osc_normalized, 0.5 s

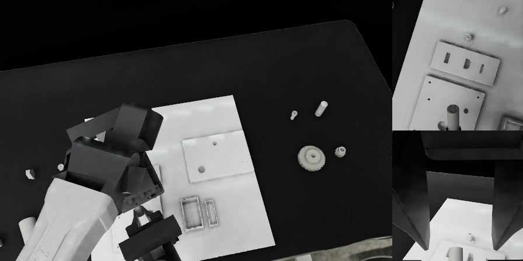R 328 72 85, 95 28 -17, 28 -96 -2, 12. L 334 68 155, 33 9 -94, 26 -96 0, 47. Camera 145 -1 763, 44 -10 -89, -22 -98 0

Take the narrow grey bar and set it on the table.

[-0.005, -0.002, 0.000, -0.001, -0.007, -0.002, 1.00, 0.000, 0.000, 0.000, 0.000, 0.000, 0.000, -0.28]
